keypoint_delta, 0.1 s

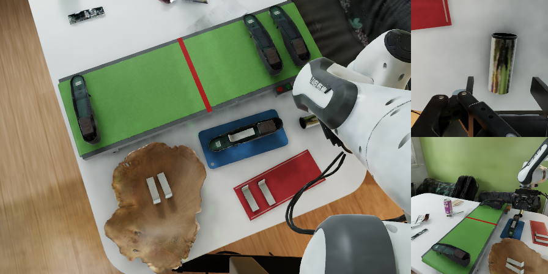R 332 792 261, 1 100 -1, -33 2 94, 71. Camera 854, 1 97 24, 100 -1 0

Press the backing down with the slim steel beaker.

R499501502499500497499499506
